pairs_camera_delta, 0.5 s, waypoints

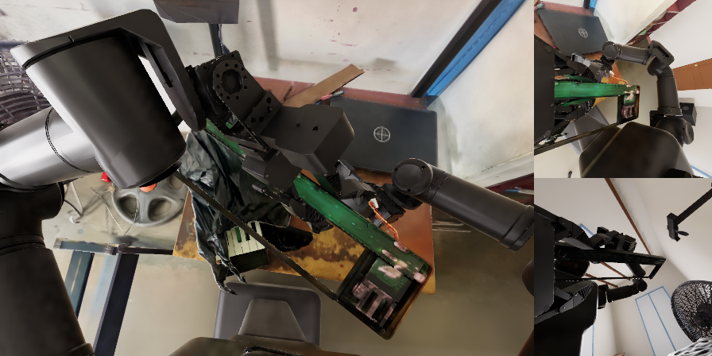R 94 53 435, -76 -3 -65, -47 71 52, 70. L 87 38 380, 60 57 56, -60 79 -15, 37. Camera 717, 0 -31 -95

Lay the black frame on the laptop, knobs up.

R: position x=-22 y=-15 z=-2 rotation rx=-28.0 ry=-16.6 rz=+3.2 grip=-1 | L: rotation rx=+0.1 ry=+0.0 rz=+0.0 grip=-37
